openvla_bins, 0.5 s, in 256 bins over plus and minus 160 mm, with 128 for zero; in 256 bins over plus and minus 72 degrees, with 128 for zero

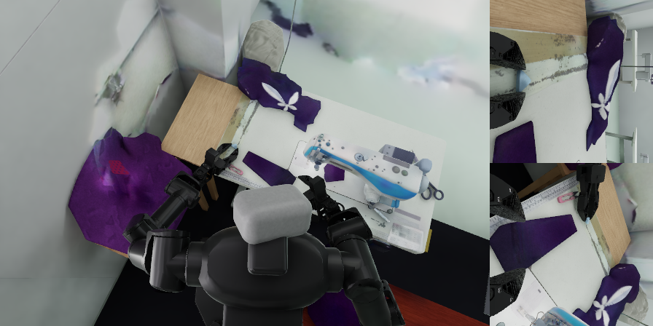R 192 76 1280, -44 -40 80, 84 -49 21, 65. L -53 -71 1446, 55 -56 62, 80 57 -20, 31. Camera 1345, 2 -34 -94

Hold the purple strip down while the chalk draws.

128 128 128 128 128 128 176 128 127 127 128 128 128 132
